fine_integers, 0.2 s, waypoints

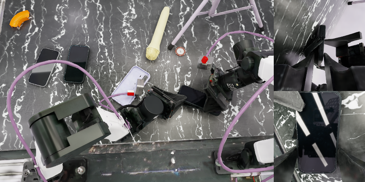R 203 -206 34, -6 66 -75, 80 -42 -43, 75. L 212 -116 33, 58 -68 -46, 46 -19 87, 18. Camera -5 35 798, 32 -1 -95, -5 -100 -1
20306,-20566,3373,-21782,-11250,-3436,7512,21228,-11618,3272,18343,9297,2966,1829

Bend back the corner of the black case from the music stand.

20227,-20365,3073,-21784,-11220,-3431,3483,21367,-11958,3889,18263,9142,2973,0
